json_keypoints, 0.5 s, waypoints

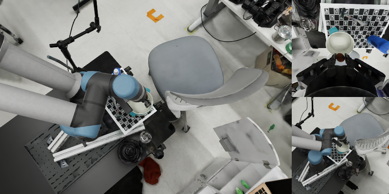R 291 -68 300, 23 2 -97, -2 100 1, 30. Camera 157 -263 1160, 16 21 -97, 79 -61 0
{"arm": {"points": [262.7, -69.5, 416.6, 291.0, -92.5, 299.6, 290.1, -42.6, 300.2]}}

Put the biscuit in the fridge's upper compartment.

{"arm": {"points": [261.5, -70.9, 427.8, 290.4, -89.2, 311.0, 289.6, -49.7, 311.4]}}
